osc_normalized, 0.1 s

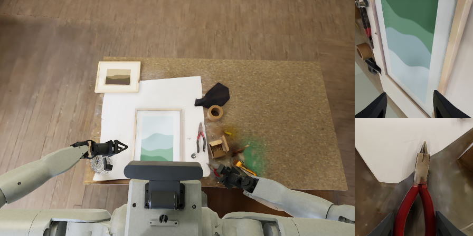R 243 -252 26, 33 52 -79, 85 -53 1, 40. L 340 249 128, 22 -73 -65, -2 66 -75, 46. Camera 75 -28 1284, 35 1 -94, 4 -100 0

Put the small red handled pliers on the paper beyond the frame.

[0.002, -0.004, 0.052, 0.000, -0.001, -0.005, 1.00, 0.000, 0.000, 0.000, 0.000, 0.000, 0.000, -0.04]
